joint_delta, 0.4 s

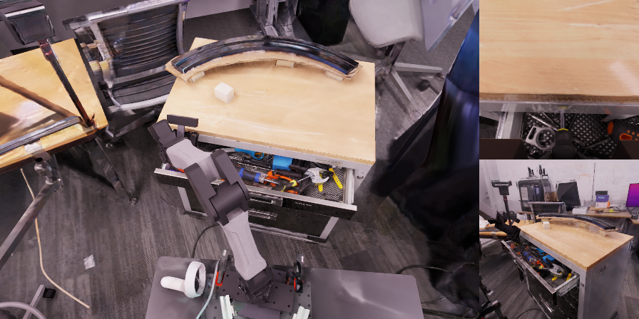R joints 48 117 81 -19 32 36, 368 310 -77, 72 1 -70, 3 -100 1, 26. Camera -200 5 854, 53 12 -84, 22 -97 0

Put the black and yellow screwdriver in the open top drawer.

R497515486557519486474
